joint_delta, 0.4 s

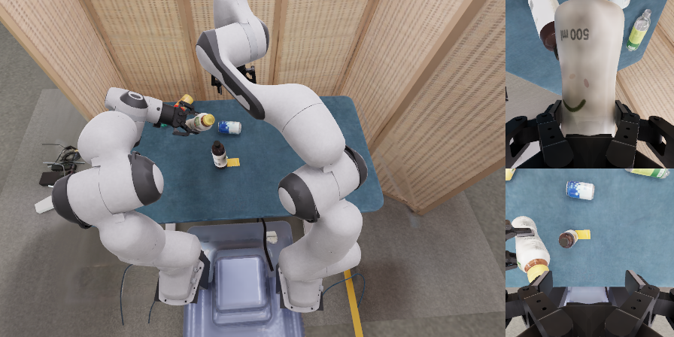R joints 15 9 18 -76 -3 85 -19, 508 51 503, 0 0 -100, 12 -99 0, 85. L joints -1 -4 19 -129 -58 102 -74, 498 204 320, 11 -84 -53, 92 -11 37, 57. Camera -162 -34 1205, 47 1 -88, 5 -100 2

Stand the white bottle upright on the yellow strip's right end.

R500500501500500500500501 L459556464457239406394460
